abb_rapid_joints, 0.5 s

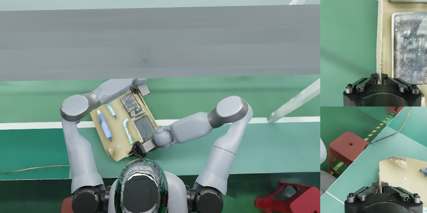R joints -137 -67 78 122 54 -7 -7, 225 129 78, -16 66 -74, 84 48 24, 6. L joints 143 73 -97 -67 1 -10 71, 610 88 74, 15 10 -98, -47 88 2, 8. Camera 19 -48 1285, 38 0 -92, -1 -100 -1
T_ROB_R: MoveAbsJ [-136.6,-66.9,78.4,122.4,53.7,-7.3,-6.6], vmax, fine, tool0;
T_ROB_R: g_MoveTo 6.4;
T_ROB_L: MoveAbsJ [143.1,73.1,-96.8,-67.0,0.7,-10.3,71.1], vmax, fine, tool0;
T_ROB_L: g_MoveTo 8.2;

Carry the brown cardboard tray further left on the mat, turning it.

T_ROB_R: MoveAbsJ [-135.4,-67.0,77.0,120.3,50.1,-2.9,-12.5], vmax, fine, tool0;
T_ROB_R: g_MoveTo 0.0;
T_ROB_L: MoveAbsJ [141.3,70.5,-93.8,-68.6,-2.3,-6.2,70.3], vmax, fine, tool0;
T_ROB_L: g_MoveTo 0.0;
